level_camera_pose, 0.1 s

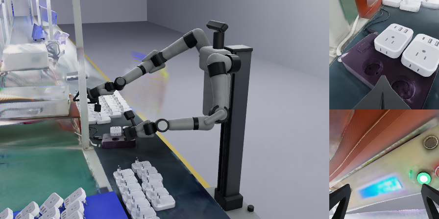R -484 634 1883, -89 45 4, -26 -45 -85, 89. L -205 735 1650, -61 41 68, 75 0 66, 0. Camera 819, 0 34 94, 100 0 0
R379659721411545504474455415089 L449684662439541568575500566000

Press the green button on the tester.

R378659720411545504474455415090 L449684662439541568575500567000
